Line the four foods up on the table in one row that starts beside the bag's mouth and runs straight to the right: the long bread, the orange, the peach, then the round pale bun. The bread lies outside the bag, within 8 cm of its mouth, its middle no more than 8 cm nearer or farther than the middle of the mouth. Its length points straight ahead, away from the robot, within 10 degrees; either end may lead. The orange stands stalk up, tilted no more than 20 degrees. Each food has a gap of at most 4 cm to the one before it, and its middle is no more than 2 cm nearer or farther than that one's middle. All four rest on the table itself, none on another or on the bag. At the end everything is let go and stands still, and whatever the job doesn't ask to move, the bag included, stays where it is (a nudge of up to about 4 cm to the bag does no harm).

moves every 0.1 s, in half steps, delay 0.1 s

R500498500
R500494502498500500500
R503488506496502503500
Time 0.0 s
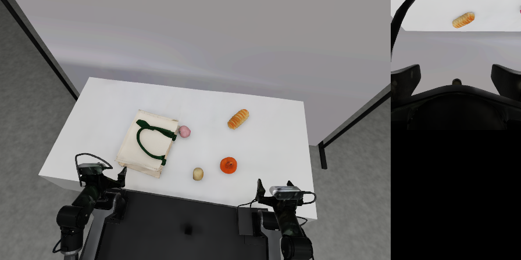C561 R570690308504543590400498505100 L421699324514553584401501516099

R504480510495504505500
R506470515493504507500
R509462521491506507500
R511456529487508508500
R512452537487510510500
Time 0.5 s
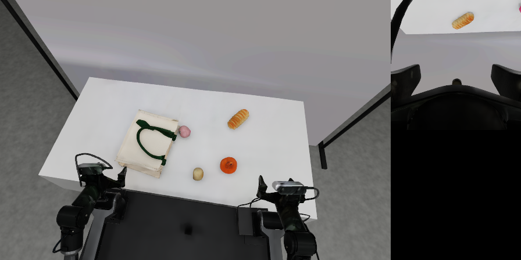C561 R571686310503548588400494507100 L421699324514553584401501516099

R513450545485510510500
R514450554483512511500
R514450565483512511500
R514452577481514511500
R513456587481514511500
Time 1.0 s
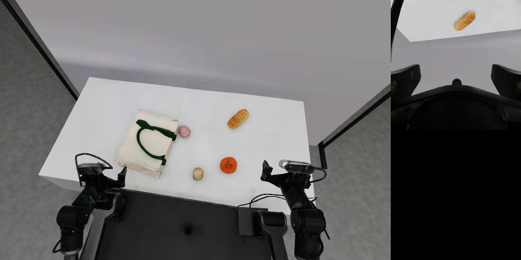C561 R573676320505557582402487515100 L421699324514553584401501516099

R513462599481516511500
R511470610479518511500
R508480620479518509500
R506492629479518509500
R505506637481518507500
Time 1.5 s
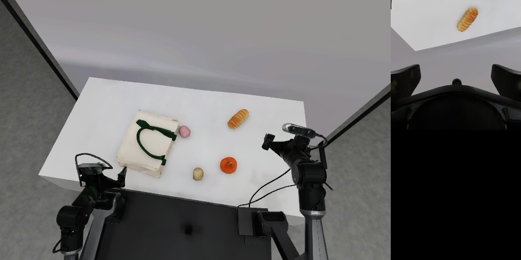C561 R574669341508569572406482528100 L421699324514553584401501516099

R502518641481520507500
R496532646481520505500
R493548649481520505500
R490562647482520503500
R489576641482520501500
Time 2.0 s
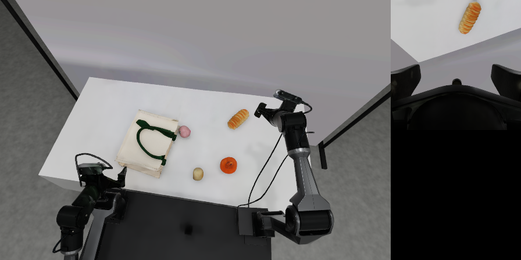C561 R574676371513580558411483542100 L421699324514553584401501516099

R487590636484520500500
R483602628484520500500
R482612620486520498500
R481620610488518498500
R483626598487518496500
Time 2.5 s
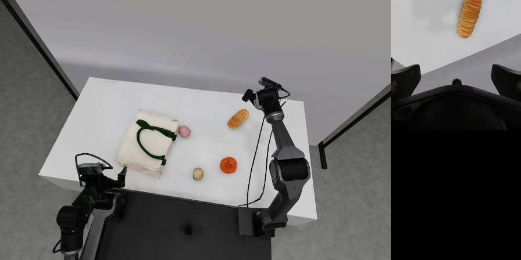C561 R570697398519587546418489556100 L421699324514553584401501516099

R483628586489516496500
R483626575491516495500
R483624563491514495500
R484620555493514495500
R487612545493512495500
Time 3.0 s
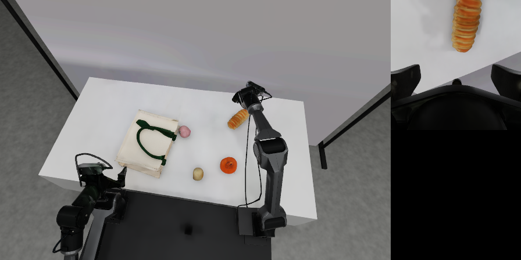C561 R566725414525590535424496565100 L421699324514553584401501516099

R489604534495512495500
R492592526495510495500
R493578519497508494500
R494562515497506494500
R498546510499504496500
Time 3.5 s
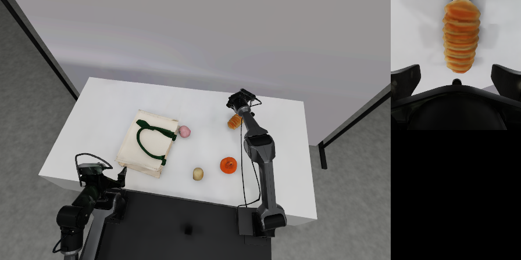C561 R563746419530591529429501570100 L421699324514553584401501516099

R499528508
R501512506
R501502508
R501498508
R501498508
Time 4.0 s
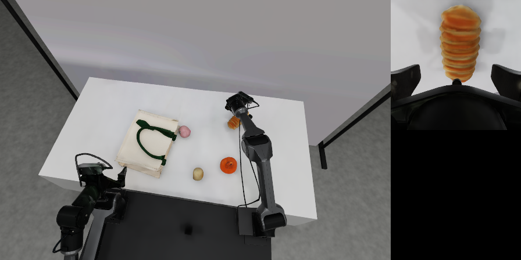C561 R563751420531591527430503571100 L421699324514553584401501516099

R499500506
R499500504
hold
hold
hold
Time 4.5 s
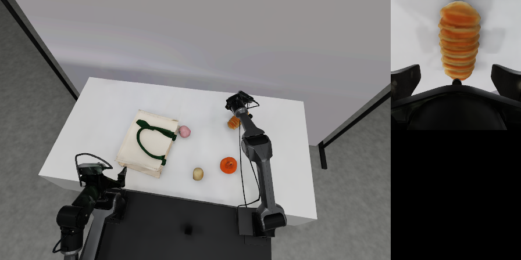C561 R563750420532591528430502571100 L421699324514553584401501516099

R503520506
R508540513
R508562511
R505570507
R507552503
R506544501500502500492
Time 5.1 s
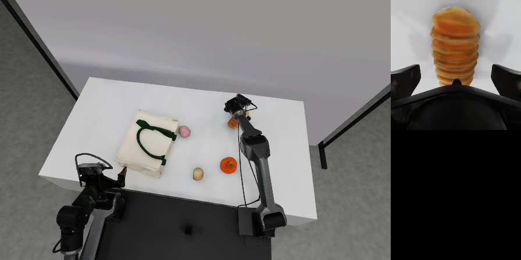C561 R563760422531591529429502570100 L421699324514553584401501516099

R506540501500502500492
R506530499498502500495
R506520497498502500460
R506508499498502500460
R506500499500502500467
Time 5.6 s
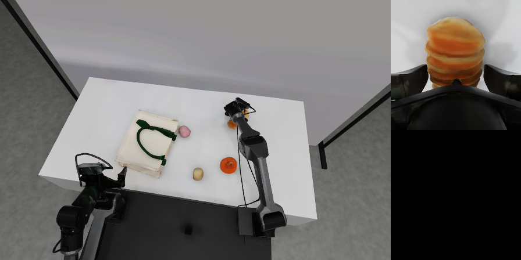C561 R563766422531591528429503571070 L421699324514553584401501516099

R506498499500502500484
R506500497500502500485
R506500497500502500485
R506494497
R506488497
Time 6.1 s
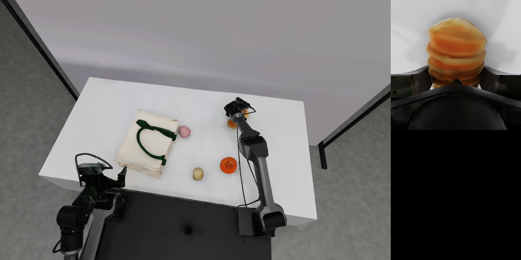C561 R563766423531591529430502571061 L421699324514553584401501516099

R504466497
R504444497
R504448497
R502462498
R500478498
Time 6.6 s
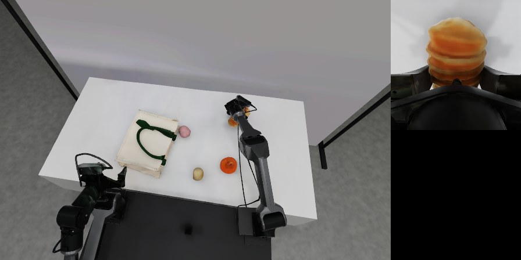C561 R564762423532590529430502571061 L421699324514553584401501516099

R500486498
R500486498
R500486498
R500488498
R500492500
hold
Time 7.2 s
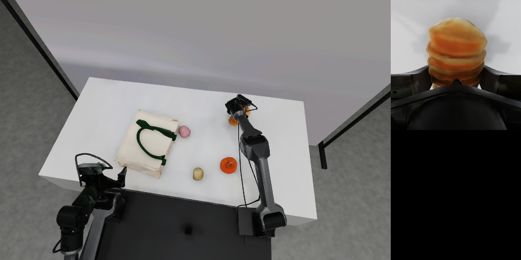C561 R564760423532590529430502571061 L421699324514553584401501516099

hold
hold
hold
R490482489500496500490
R483464478500490500490
R465466457500486500490
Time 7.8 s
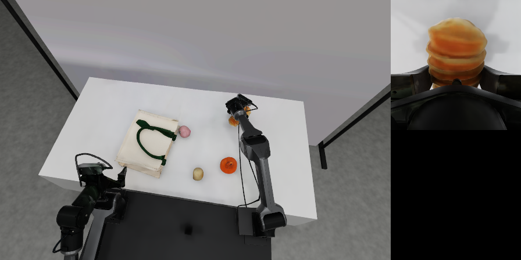C561 R564758421532591528430502571061 L421699324514553584401501516099

R447480443500482500490
R441496448502484500490
R437504447502484500490
R437506445504484499490
R434506441504482499490
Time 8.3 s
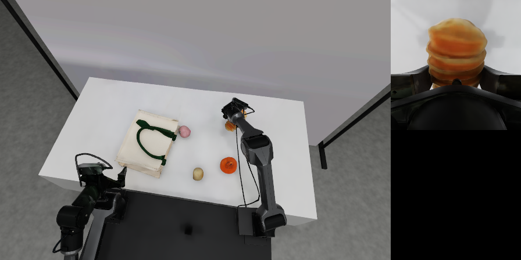C561 R555753410529591530423503564061 L421699324514553584401501516099

R432506442504482499490
R428504442502482500490
R426504441502482502490
R449504459502486502490
R449506461502486502490
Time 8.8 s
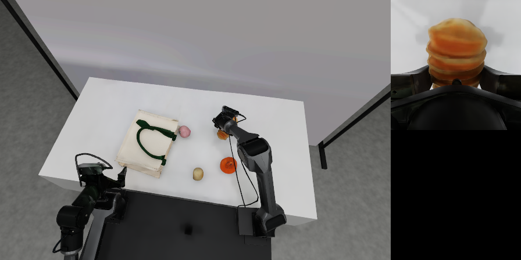C561 R543753398525591533417503555061 L421699324514553584401501516099

R443506456502486500490
R433508446502484500490
R447506460502486500490
R443506460502486502490
R439506459502486500490
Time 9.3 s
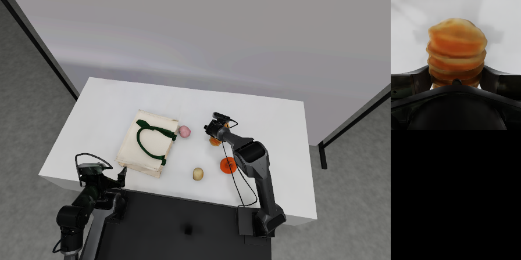C561 R532753390522591536412503548061 L421699324514553584401501516099

R430506450502484500490
R446506462502486500490
R445506460500486500490
R439506459500486500490
R428508452500484500490
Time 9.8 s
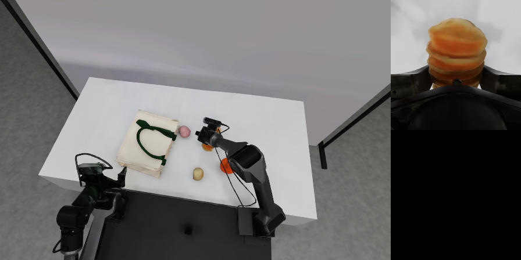C561 R521753382519590538408502540061 L421699324514553584401501516099

R446508462500488500490
R446506462500488500490
R439506461500486500490
R428506454500484500490
R444504466500488500490
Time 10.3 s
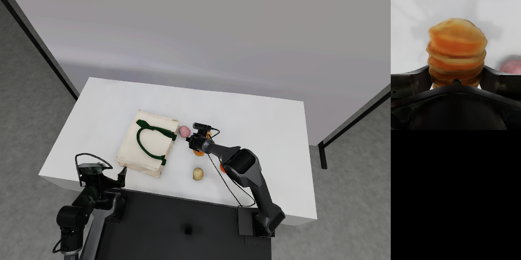C561 R509753375514590540405502530061 L421699324514553584401501516099

R443504468500490500490
R438508467500490498490
R427510461498488498490
R446516466497492496490
R446528466497490496490
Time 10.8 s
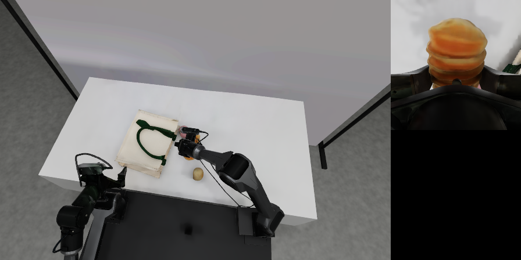C561 R495751370509590543402500521061 L421699324514553584401501516099

R449536469497490496490
R447540470497488496490
R464532477497492496490
R483540482497496496490
R496546488
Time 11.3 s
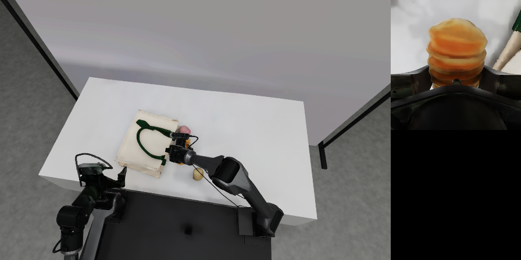C561 R485755365506590543401500514061 L421699324514553584401501516099

R501550492
R499548494
R495542495
R495532495
R495528495
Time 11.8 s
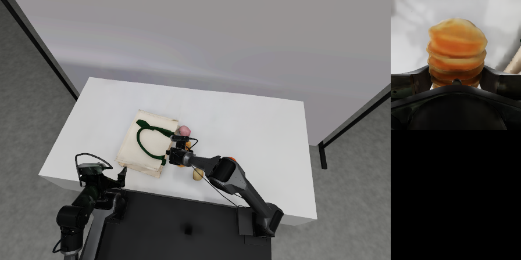C561 R486761364509590542401502515061 L421699324514553584401501516099

R495528495
R495532495
R495536495
R497532494
R497524492
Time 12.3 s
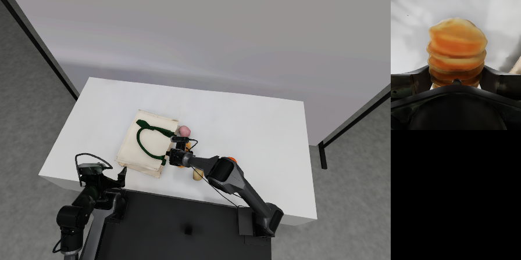C561 R485763365509590542401502515061 L421699324514553584401501516099

R495518495
R497518492
R497516492
R497516492
R499516494
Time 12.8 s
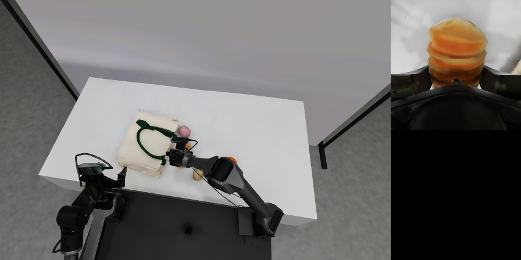C561 R485764365508590543401502515061 L421699324514553584401501516099

R501512496
R502508498
R504504497
hold
hold
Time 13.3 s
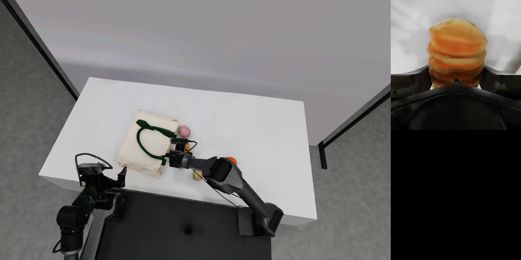C561 R485766364508590543401502514061 L421699324514553584401501516099

hold
hold
hold
R498498500500498500525
R498498500500498500525
R500498500500498500517
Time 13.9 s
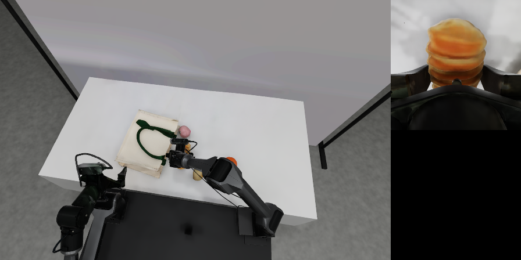C561 R485766364508590542401502514075 L421699324514553584401501516099

hold
hold
hold
hold
R500472502498500500515
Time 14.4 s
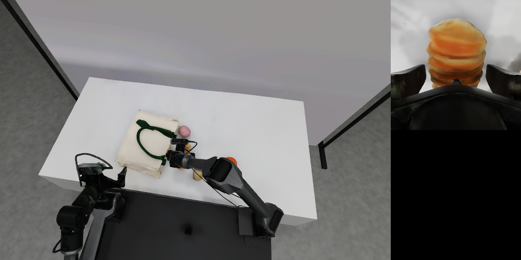C561 R485766364508590542401502514085 L421699324514553584401501516099

R502446500498500500515
R514414498494500503508
R530396495490502502500
R565398488486504500500
R594410479482504499500
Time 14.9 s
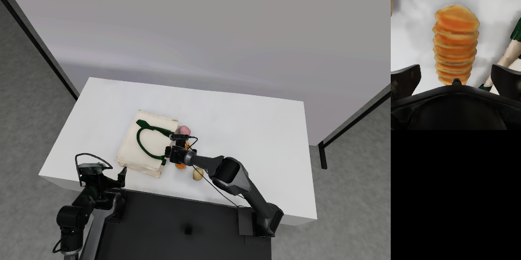C561 R486753363505591541401500511099 L421699324514553584401501516099

R606438476482504499500
R601458474484504500500
R593470475486502500500
R560482483490502502500
R556484485490502504500
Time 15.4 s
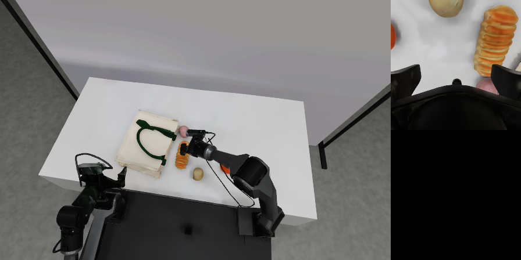C561 R505741359507595531401503512099 L421699324514553584401501516099

R564486484490502504500
R580486482488502504500
R557490489492502503500
R557492487493502505500
R563494486493500505500
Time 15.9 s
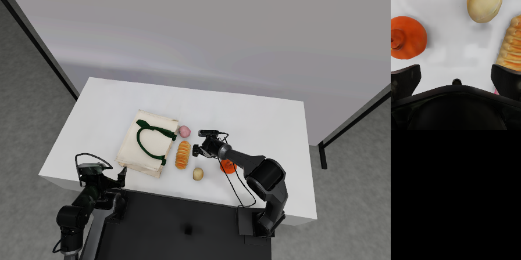C561 R518739356507597525401504512099 L421699324514553584401501516099

R578494482491500505500
R555494488493502505500
R551498488493502505500
R549498488493502505500
R555500488492502503500
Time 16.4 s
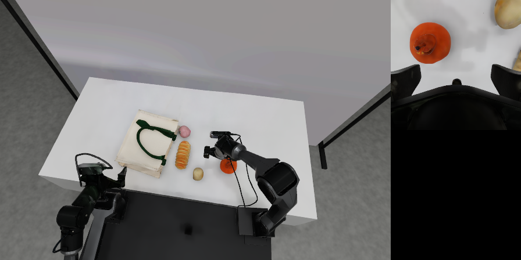C561 R531739352505598519401503512099 L421699324514553584401501516099

R547500491494502503500
R531500493
R522506497
R516510498499502504500
R514512498
